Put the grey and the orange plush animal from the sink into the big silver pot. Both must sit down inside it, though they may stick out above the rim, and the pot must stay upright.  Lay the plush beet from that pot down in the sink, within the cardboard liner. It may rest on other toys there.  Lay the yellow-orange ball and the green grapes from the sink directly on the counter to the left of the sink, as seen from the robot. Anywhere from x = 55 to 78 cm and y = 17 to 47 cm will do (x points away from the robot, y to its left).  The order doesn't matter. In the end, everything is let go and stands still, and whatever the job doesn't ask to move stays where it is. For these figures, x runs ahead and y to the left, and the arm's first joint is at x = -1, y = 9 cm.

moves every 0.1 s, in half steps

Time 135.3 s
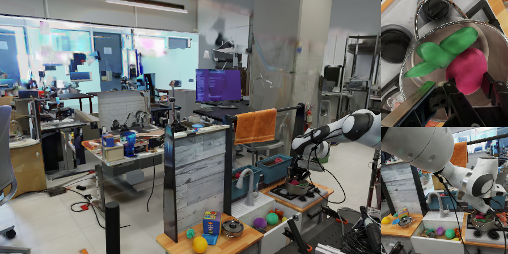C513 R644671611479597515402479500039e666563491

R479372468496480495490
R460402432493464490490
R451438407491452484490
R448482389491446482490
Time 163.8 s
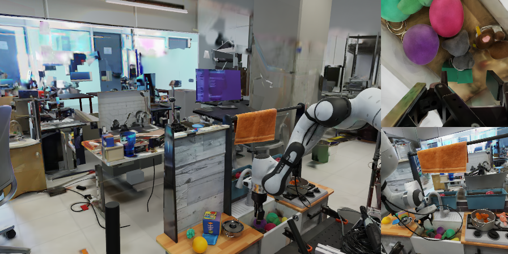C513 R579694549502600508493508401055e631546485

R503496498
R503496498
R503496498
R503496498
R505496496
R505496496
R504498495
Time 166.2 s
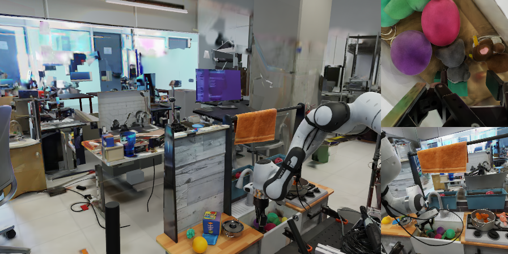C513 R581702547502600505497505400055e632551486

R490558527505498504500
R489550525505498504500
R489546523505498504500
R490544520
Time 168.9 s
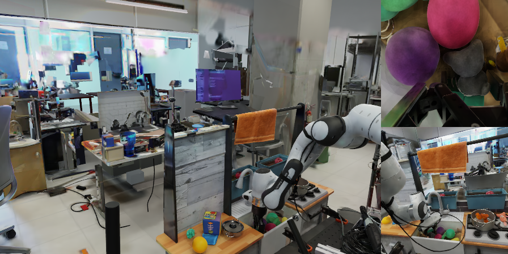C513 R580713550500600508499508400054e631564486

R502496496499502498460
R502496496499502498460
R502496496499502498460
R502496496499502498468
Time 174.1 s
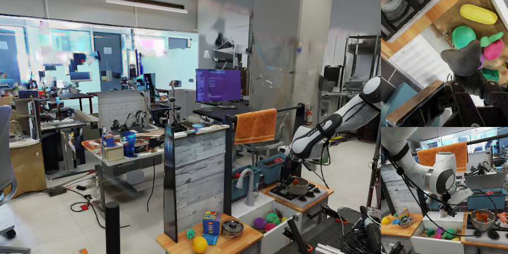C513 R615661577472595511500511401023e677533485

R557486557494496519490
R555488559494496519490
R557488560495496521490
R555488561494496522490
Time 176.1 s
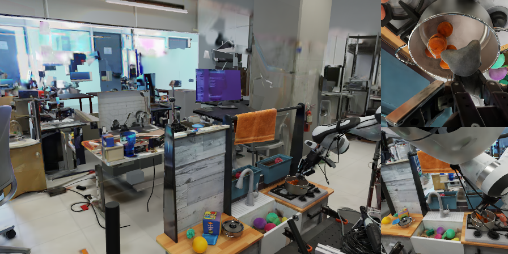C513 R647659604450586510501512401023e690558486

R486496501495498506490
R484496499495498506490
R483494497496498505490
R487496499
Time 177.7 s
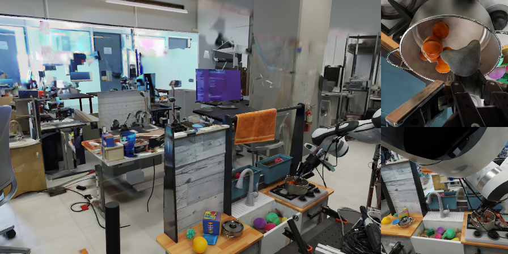C513 R645664602446584507502510401023e689563487

R505532504
R504526505
R501522504
R501526504
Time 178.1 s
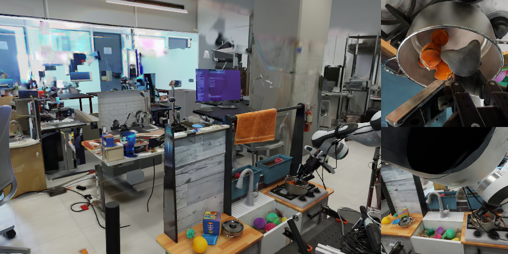C513 R645667603446584507503510401023e688565487

R504530502e481512504
R500500500500500500490
R500500500
R498494501
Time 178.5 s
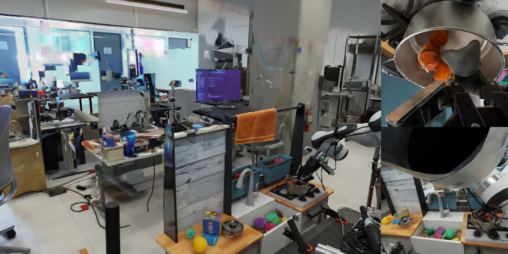C513 R645668602444583507503510401023e687566487

R501494502
R504496502
R506496501e506498498
R506496501e506498498
R506496501
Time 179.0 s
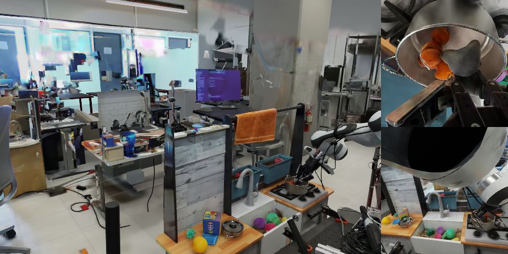C513 R644667603445583507504511401023e686566487

R506498498
R506500498
R505500496
R502500496
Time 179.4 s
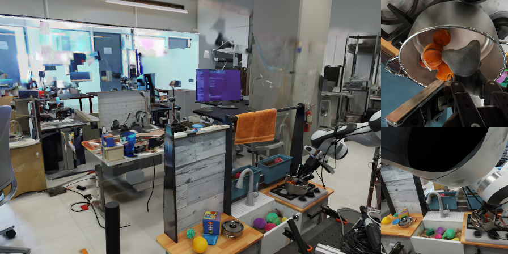C513 R645667603447584507503510401023e687566487

R499500496
R496502495
R496502495
R498502497
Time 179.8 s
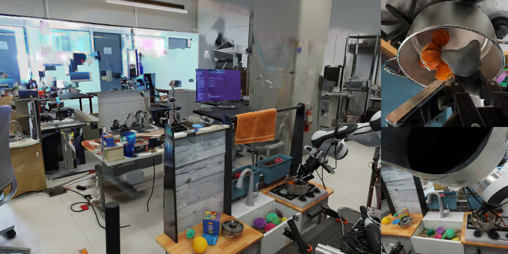C513 R645667603446584507503510401023e687566487

hold
hold
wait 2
Re480482507
Re461468514
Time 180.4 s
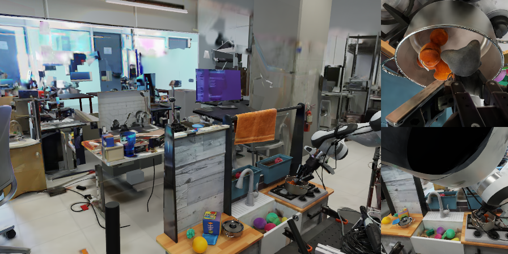C513 R645668602445583506502509400023e687565487

hold
R502492509504498495490
R499484513505498496490
R500488510
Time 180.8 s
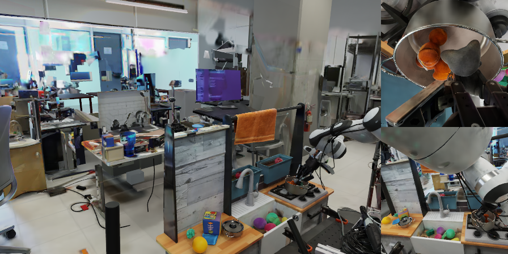C513 R645667602446584506503509400023e683562489

R504498505
R504506499
R500508497
R496506498
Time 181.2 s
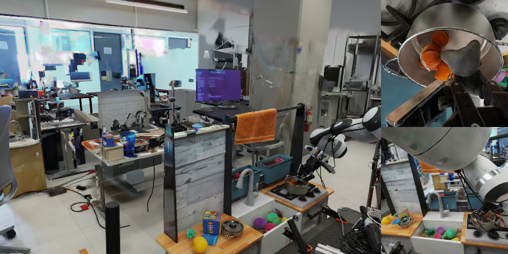C513 R646667603446584507503510401023e683561489

R493504500
R493502500
R494502499
R497502500
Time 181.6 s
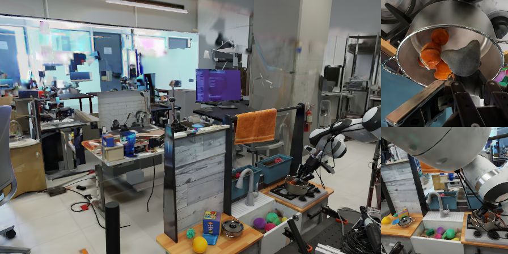C513 R645667602446584506504510401023e682561489

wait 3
R501508502500500497490
R504514502501498494490
R504516502501498492490
R505520504502496489490
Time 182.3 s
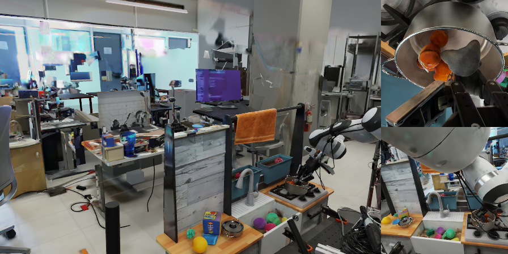C513 R645668602446584507503510401023e682562489

R507522502504496485490
R508522504503496483490
R510518503502496486490
R508512501500496490490
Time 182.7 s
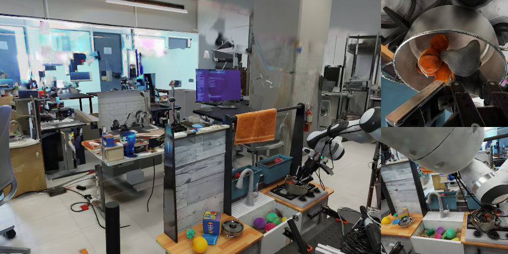C513 R645670603450586507505511401023e681562489

R508508501498498491490
R510506503500498493490
R510506503500498493490
R510504503500498493490
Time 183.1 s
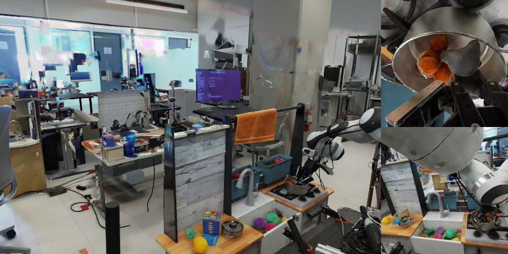C513 R645671602451587507506511401023e680562489

R507504502498500494490
R502502503
hold
hold
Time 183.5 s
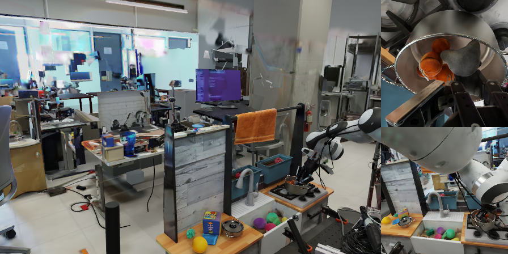C513 R646671603453588507506511401023e680563489

hold
hold
R502500496
hold
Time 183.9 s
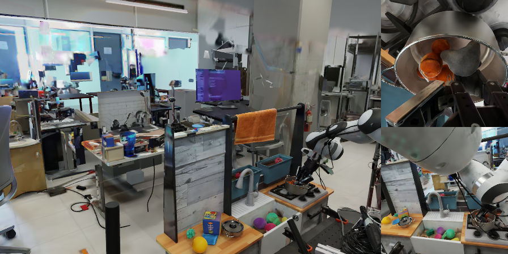C513 R646671603453588507506511401023e679563489

hold
hold
hold
R500498500501500502514
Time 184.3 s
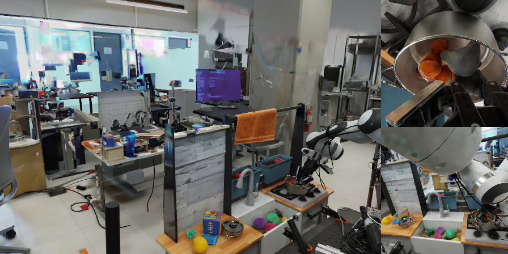C513 R646671603453588506506510401023e679563489

R500498500501500502512
R500498500501500502512
R500498500501500502505
hold
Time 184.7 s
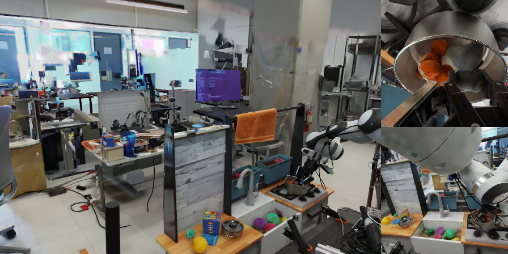C513 R646671603453588506506510401035e679563489

hold
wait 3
R497498500
R496498498
R501454502
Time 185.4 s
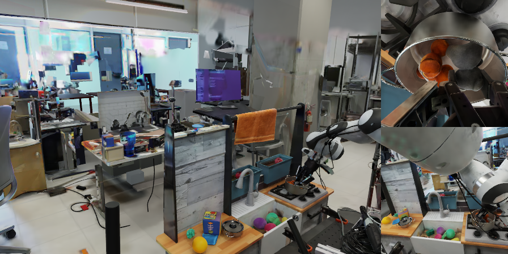C513 R646671603453588507506510401035e680562489

R508410504
R515380497501498487500
R519364481498498477500
R516368458493500460500
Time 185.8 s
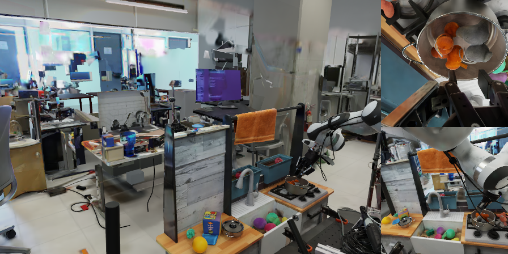C513 R647656606455589509507513401035e681553489

R519382441491500450500
R521424445491502457500
R521458455495504469500
R524486468496504481500
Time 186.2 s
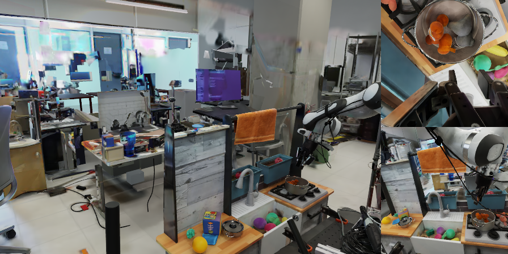C513 R647644601469595506510509401035e678536486

R525502479498504487500
R522504489500504490500
R516500495501504492500
R509494498500504493500
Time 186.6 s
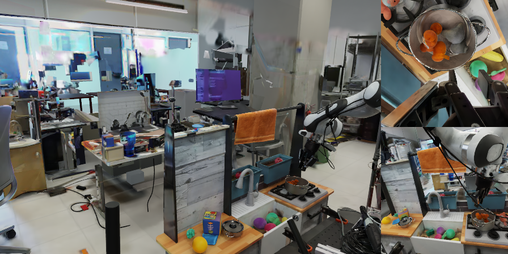C513 R649645599472596505509508401035e678534486

R502490499
R498492501
R496496501
hold
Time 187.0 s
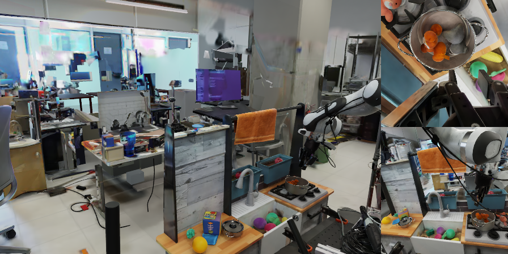C513 R649644599474596506508508401035e677533485

R500504500
R502504499
hold
hold
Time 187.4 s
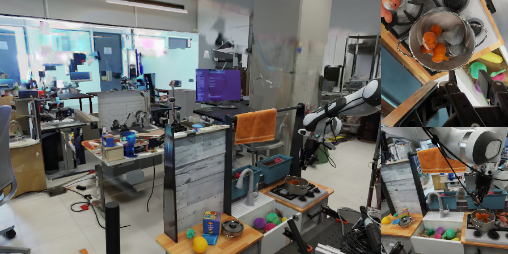C513 R650644598475597505508508401035e677533485

hold
hold
hold
hold
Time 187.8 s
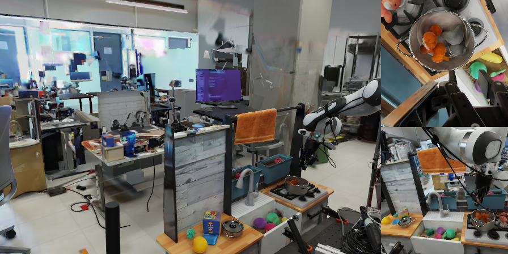C513 R650644598475597505508508401035e677533485

hold
hold
hold
hold
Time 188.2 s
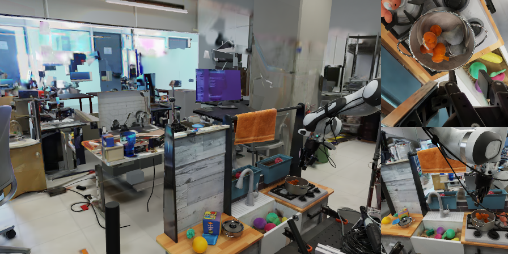C513 R650644598475597505508508401035e677533485

hold
hold
hold
hold
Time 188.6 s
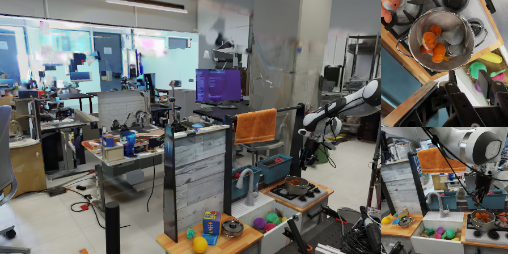C513 R650644598475597505508507401035e677533485

done
